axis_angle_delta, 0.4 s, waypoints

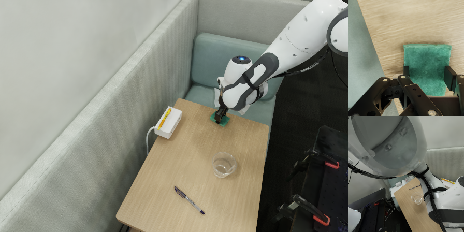R 559 -220 12, 0 0 -100, 6 100 0, 51. Camera 417 499 829, 32 -56 -76, -84 -54 5

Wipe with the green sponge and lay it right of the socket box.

position: 6.7 2.2 3.6; rotation: 0.00 0.00 1.00 12.2; gripper: 1.1
